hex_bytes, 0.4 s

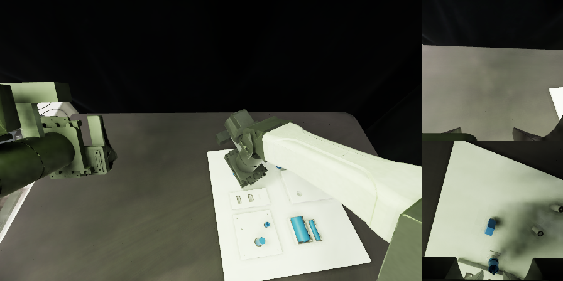R 109 524 192, -6 99 13, 89 -1 45, 26. L -242 330 180, -3 67 74, 100 0 4, 72. Camera 564, 0 83 56, 100 0 0

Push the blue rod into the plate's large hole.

9147C26DF7948969EDA4D800800800800800800063
